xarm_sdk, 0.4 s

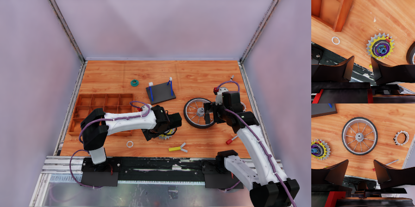R 216 -264 150, 61 12 -78, 19 -98 0, 87. L 146 43 91, 36 26 -90, 53 -85 -3, 59. Camera -181 8 936, 51 3 -86, 2 -100 -2
right.set_servo_cartesian([215.8, -263.7, 150.4, -180.0, -38.8, 10.9])
right.set_gripper_position(839)
left.set_servo_cartesian([145.5, 42.8, 91.3, -178.3, -26.4, 31.3])
left.set_gripper_position(564)

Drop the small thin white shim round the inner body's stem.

right.set_servo_cartesian([215.7, -263.7, 150.6, -180.0, -38.8, 10.8])
right.set_gripper_position(850)
left.set_servo_cartesian([134.1, 103.9, 85.8, -179.2, -28.0, 31.1])
left.set_gripper_position(458)
